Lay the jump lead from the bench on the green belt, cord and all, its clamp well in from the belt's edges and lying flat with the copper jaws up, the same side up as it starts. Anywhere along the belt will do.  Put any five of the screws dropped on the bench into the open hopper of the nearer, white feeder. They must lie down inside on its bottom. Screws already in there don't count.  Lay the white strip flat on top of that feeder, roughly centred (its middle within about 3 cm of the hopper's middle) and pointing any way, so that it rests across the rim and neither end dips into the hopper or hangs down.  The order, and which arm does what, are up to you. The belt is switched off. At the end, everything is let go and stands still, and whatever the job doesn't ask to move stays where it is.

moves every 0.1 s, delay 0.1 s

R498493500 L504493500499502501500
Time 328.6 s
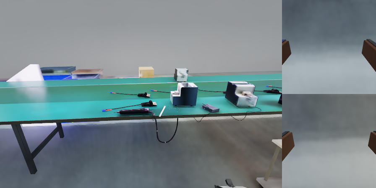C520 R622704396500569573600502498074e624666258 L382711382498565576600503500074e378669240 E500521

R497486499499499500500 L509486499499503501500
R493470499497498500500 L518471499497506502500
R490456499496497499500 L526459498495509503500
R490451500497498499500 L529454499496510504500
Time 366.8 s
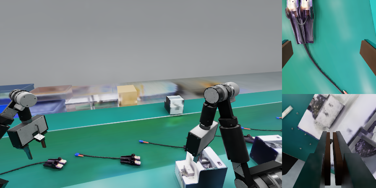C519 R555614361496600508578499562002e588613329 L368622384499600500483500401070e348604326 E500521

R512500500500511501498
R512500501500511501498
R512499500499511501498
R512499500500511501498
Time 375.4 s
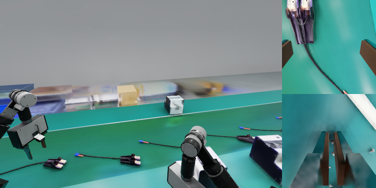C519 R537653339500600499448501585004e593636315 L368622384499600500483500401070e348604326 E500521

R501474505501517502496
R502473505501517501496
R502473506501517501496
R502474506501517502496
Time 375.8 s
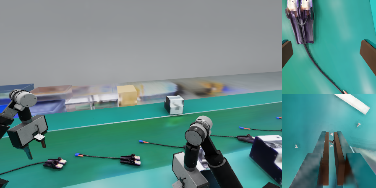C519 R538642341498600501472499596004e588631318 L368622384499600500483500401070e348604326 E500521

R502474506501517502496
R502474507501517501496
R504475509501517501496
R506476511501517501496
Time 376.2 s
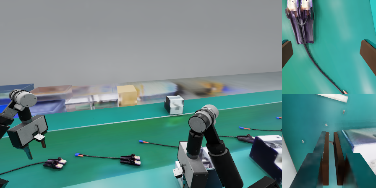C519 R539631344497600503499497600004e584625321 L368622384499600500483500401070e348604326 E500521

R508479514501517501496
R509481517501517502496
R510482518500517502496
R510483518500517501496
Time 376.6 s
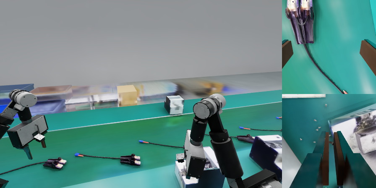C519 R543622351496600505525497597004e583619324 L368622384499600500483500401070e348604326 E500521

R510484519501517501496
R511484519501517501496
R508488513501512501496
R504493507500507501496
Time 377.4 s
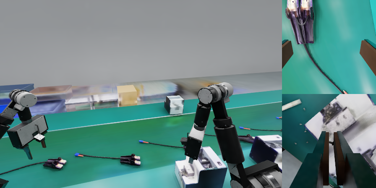C519 R548614360496600507553496585004e584612328 L368622384499600500483500401070e348604326 E500521

R505500501500506501496
R511500501500513501496
R513500500499514501496
R512499500499514501496
R512499501500514501496
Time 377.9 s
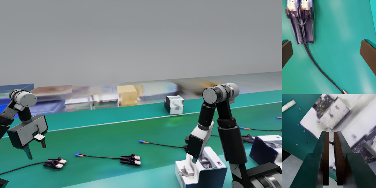C519 R553614361495600507567498574004e585613328 L368622384499600500483500401070e348604326 E500521

R512500501500514501496
R513500501500515501496
R513499501500514501496
R512499500500514501496
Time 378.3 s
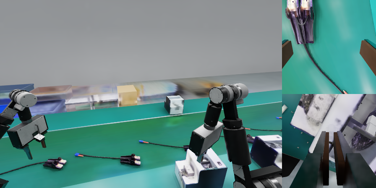C519 R559614361496600508582499557004e587614328 L368622384499600500483500401070e348604326 E500521

R512500500500514501496
R512501501499514501496
R512501501499515501496
R510505500500509501496
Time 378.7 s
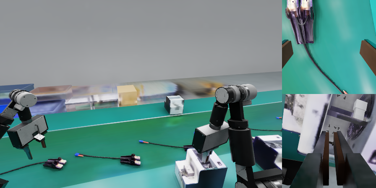C519 R564614361496600508593501537004e588616328 L368622384499600500483500401070e348604326 E500521

R508509500499502500496
R505511500
R502512500498500499496
R501512499497500499496
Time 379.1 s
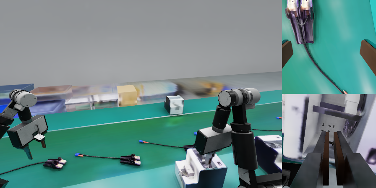C519 R567618361497600507595501532004e590619326 L368622384499600500483500401070e348604326 E500521

R500512500497500499496
R500512500497500499496
R500512499497500499496
R500513499497500499496
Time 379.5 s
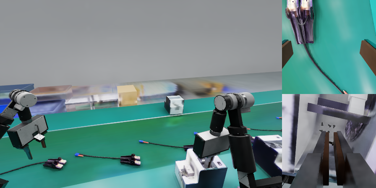C519 R567623361498600503595501532004e590621325 L368622384499600500483500401070e348604326 E500521

R500513500
R500512499
R499512498
R499512499
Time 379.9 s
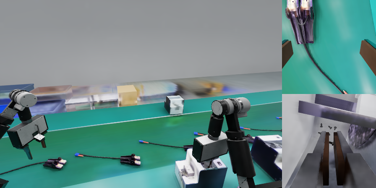C519 R567629361499600501595501532004e591625322 L368622384499600500483500401070e348604326 E500521

R499512499
R498512498
R498512497
R499507498499500500514
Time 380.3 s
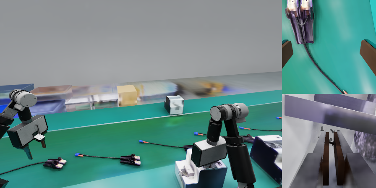C519 R566634360499600501595501532004e591629320 L368622384499600500483500401070e348604326 E500521

R500502500499500500508
hold
hold
hold
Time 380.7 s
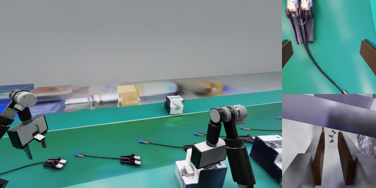C519 R566636360499600500595501532012e591629319 L368622384499600500483500401070e348604326 E500521

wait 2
R501494501
R502488501
R502476502501500500500
R503466504502500500500
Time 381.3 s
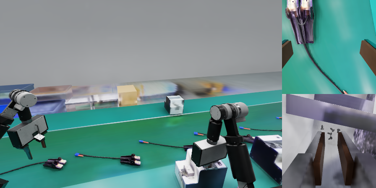C519 R567631360499600500595501532012e591627321 L368622384499600500483500401070e348604326 E500521

R501463503505500501500
R500462502508500503500
R500473501506500502500
R500484501
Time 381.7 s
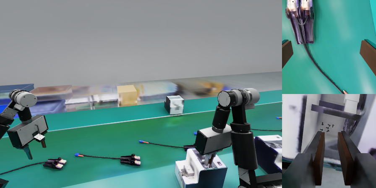C519 R567616361496600507595501532012e590618327 L368622384499600500483500401070e348604326 E500521

R500493500
R499498500
hold
hold
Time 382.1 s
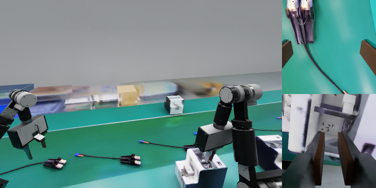C519 R567614361496600508595501532012e589616328 L368622384499600500483500401070e348604326 E500521

hold
R496500500500497500500e497500499
R484500499501489500500e489499498
R469500497501479499500e480498496
R459501495501472498500e473496494
R453500493501469498500e470496493
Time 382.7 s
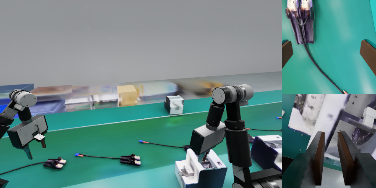C519 R557614361495600509584499554012e583615327 L368622384499600500483500401070e348604326 E500521

R451499490501468499500e469495491
R456499489501471499500e472496491
R466500490501477499500e478497492
R479500494501486499500e487498495
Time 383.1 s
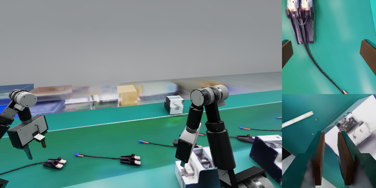C519 R538614357494599508552496585012e572613323 L368622384499600500483500401070e348604326 E500521

R492500498501495499500e495499498
hold
hold
hold
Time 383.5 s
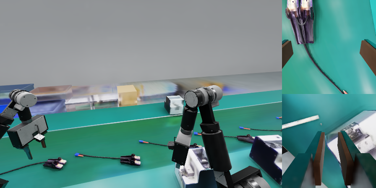C519 R534614356494599508545495589012e569614322 L368622384499600500483500401070e348604326 E500521

hold
R500508500499498500500e501505497
R500530501498491498500e505520491
R501554499497483496500e509535482
R501569494496478496500e511544475
R501572489495478496500e512544471
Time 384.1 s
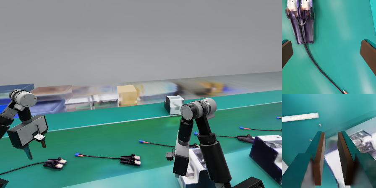C519 R534631355496600505526496596012e571623317 L368622384499600500483500401070e348604326 E500521

R502563486495481496500e511537473
R502540489497488498500e507523482
R501515495499496500500e503509492
R500502499
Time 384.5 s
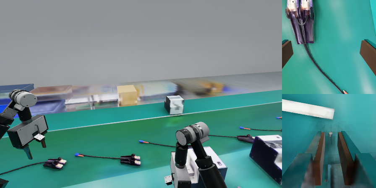C519 R534653351500600499503501600012e575637308 L368622384499600500483500401070e348604326 E500521

hold
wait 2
R501502500
R501505500
R500505500
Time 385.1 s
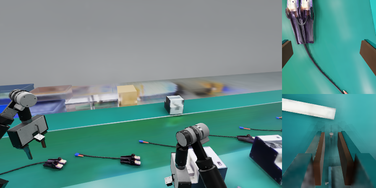C519 R534654351499600499503501600012e575638307 L368622384499600500483500401070e348604326 E500521

R500505500
R500504500e507500503
R500503499e508499505
R501501500500500499487
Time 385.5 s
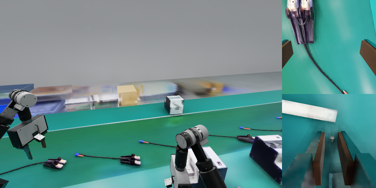C519 R534656351499600499502501600012e577638307 L368622384499600500483500401070e348604326 E500521

R501500500500500500487
hold
hold
hold
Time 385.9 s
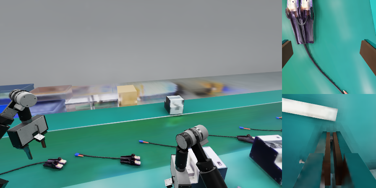C519 R534656351499600499502501600002e578638308 L368622384499600500483500401070e348604326 E500521

R499493501500503500498
R499486501500505500498
R498470502501509501498
R497457504502513502498
R500454506503514502498
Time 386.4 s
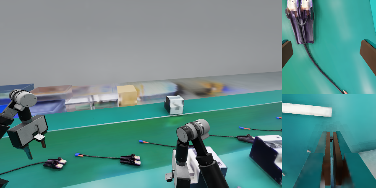C519 R534646351499600500514500599002e575633311 L368622384499600500483500401070e348604326 E500521

R505455508502514502498
R514458511502514502498e505474522
R522461513503514501498e512475522
R526463514502514501498
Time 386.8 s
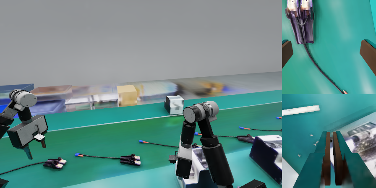C519 R538628355497600504535498594003e574623319 L368622384499600500483500401070e348604326 E500521

R526464513502515502498
R518474510502510502498
R510484506501506501498
R505493502500503500498
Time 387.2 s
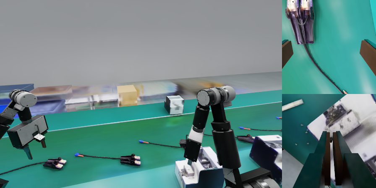C519 R548615360495600507551497586003e577615325 L368622384499600500483500401070e348604326 E500521

R501499501
hold
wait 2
R506499500500507501498
R511499501500513501498
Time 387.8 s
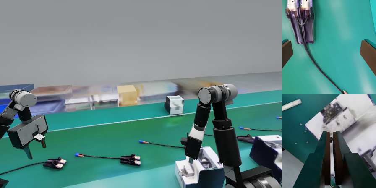C519 R549614360495600507555497584003e578614326 L368622384499600500483500401070e348604326 E500521

R512500501500514501498
R512500500500514501498
R512499500500514501498
R513499501500514501498
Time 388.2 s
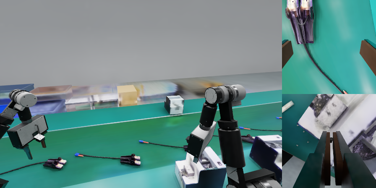C519 R554614361495600508571498570003e579615325 L368622384499600500483500401070e348604326 E500521

R513500501499514501498
R512500500499515501498
R512499501500515501498
R512499501500514501498
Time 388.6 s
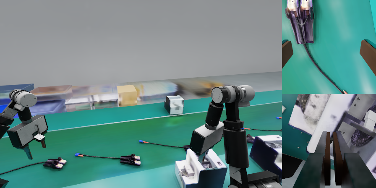C519 R560614361496600508585499552003e581615325 L368622384499600500483500401070e348604326 E500521

R512501500500514501498
R512502500500514501498
R510505501499509501498
R508508501499503500498
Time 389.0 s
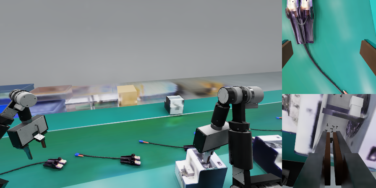C519 R565614361496600508594501534003e582617325 L368622384499600500483500401070e348604326 E500521

R505510500498501499498
R502512499
R500513499497500499498
R500512500497500499498
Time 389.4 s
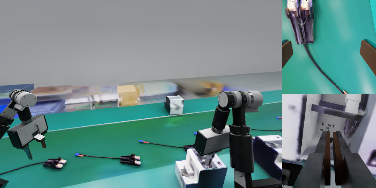C519 R567619361497600506595501532003e584620324 L368622384499600500483500401070e348604326 E500521

R500512500497500499498
R500513499497500499498
R500512500
R500512500498500499498
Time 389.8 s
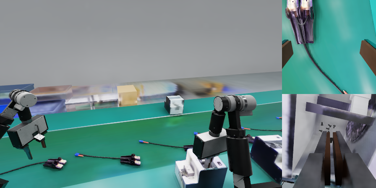C519 R567625361498600502595501532003e584623322 L368622384499600500483500401070e348604326 E500521

R501512500
R501512500
R500513500
R500513501
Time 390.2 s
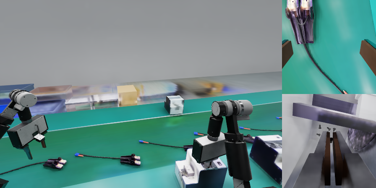C519 R567630361499600500595501532003e584626320 L368622384499600500483500401070e348604326 E500521

R500512501
R500512501
R500507500500500500514
R500501500500500500509
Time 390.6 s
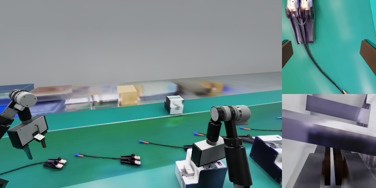C519 R567635362499600500595501532006e584629317 L368622384499600500483500401070e348604326 E500521

hold
hold
hold
hold
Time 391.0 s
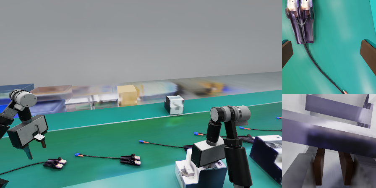C519 R567635362499600500595501532012e584629317 L368622384499600500483500401070e348604326 E500521

hold
R500494499
R500489498
R500477499
R500465499502500501500
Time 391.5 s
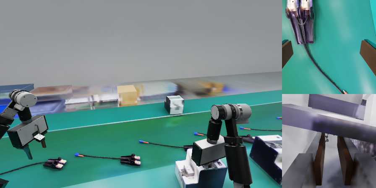C519 R567632361499600500595501532012e584627319 L368622384499600500483500401070e348604326 E500521

R499462501505500502500
R499463501508500503500
R500473501506500502500
R500484501
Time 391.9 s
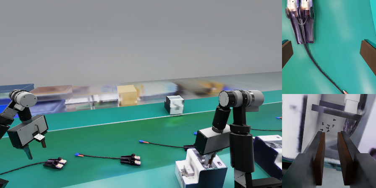C519 R567617361496600507595501532012e584619324 L368622384499600500483500401070e348604326 E500521

R500492500
R500498500
hold
hold
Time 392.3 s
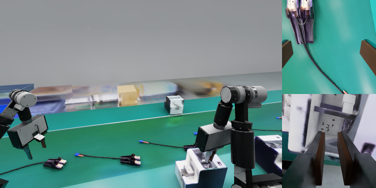C519 R567614361496600508595501532012e584616326 L368622384499600500483500401070e348604326 E500521

R496499499501497500500e499500500
R486498495503490500500e498501499
R475497489505482500500e496502498
R466497483506476500500e494502497
R462498477507471500500e494502497
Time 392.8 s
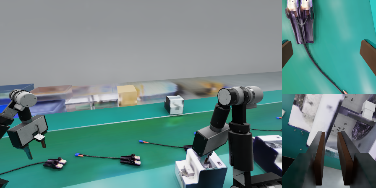C519 R559613358494599513586499551012e582617325 L368622384499600500483500401070e348604326 E500521

R462499472507469499500e494503497
R465501469505470498500e494502497
R472503469504473498500e495502498
R481504474503479498500e496502498
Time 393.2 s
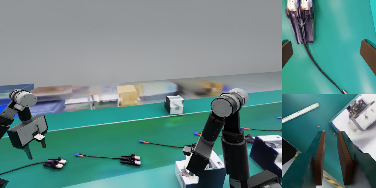C519 R543613345488598517554492584012e580618324 L368622384499600500483500401070e348604326 E500521

R489503484501488499500e498501499
R496500495500496500500e499500500
hold
hold
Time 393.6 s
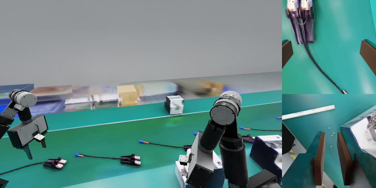C519 R538614339486598517540490591012e579619324 L368622384499600500483500401070e348604326 E500521

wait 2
R500502501500498499500e501501500
R499508502501493497500e505504499
R499516504500487495500e510508499
R500524506499481494500e514511498
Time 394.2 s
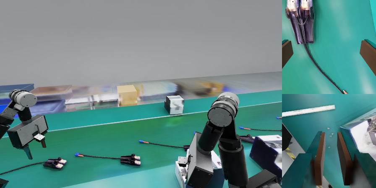C519 R538616340488598516531488594012e581620323 L368622384499600500483500401070e348604326 E500521

R500531506499476493500e517514496
R501536505498474492500e519515496
R502539504496473493500e520515495
R503541503495473494500e520515494
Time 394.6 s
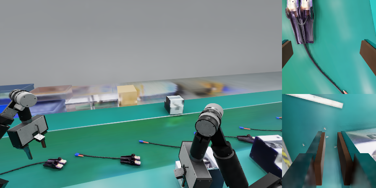C519 R537630342493599511492489599012e588626322 L368622384499600500483500401070e348604326 E500521

R505541501495474494500e520514494
R505538499495477495500e518512494
R505532498496481496500e515510495
R505524498497486498500e512508496
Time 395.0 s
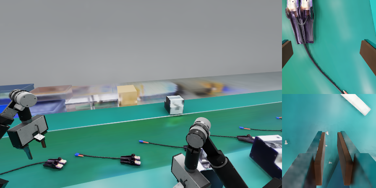C519 R539647342499600502455498589011e596631320 L368622384499600500483500401070e348604326 E500521

R503515498498492499500e507505497
R502506499499497499500e502501499
hold
hold
